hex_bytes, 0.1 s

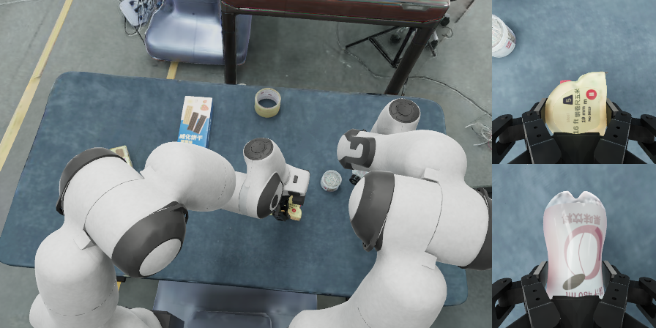R 414 1062 557, 12 98 16, 77 1 -63, 60. L 142 1082 397, 31 95 -7, -27 2 -96, 61. Camera 1162, 1 90 44, 100 -1 0

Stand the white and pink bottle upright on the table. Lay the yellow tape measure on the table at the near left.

7D37DA7CF8147C5818C0A7A38267E7800800800C1C
